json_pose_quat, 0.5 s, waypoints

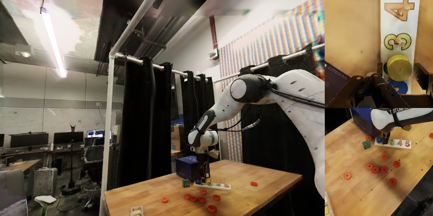R 633 -77 36, 0 -1 -100, -66 75 -1, 46. Camera -84 503 379, 90 -40 14, -40 -92 -5
{"arm": {"position": [0.633, -0.077, 0.036], "rotation": [0.001, -0.351, 0.937, -0.003], "gripper": 0.046}}

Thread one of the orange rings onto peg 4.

{"arm": {"position": [0.626, -0.064, 0.082], "rotation": [-0.015, -0.454, 0.890, -0.024]}}
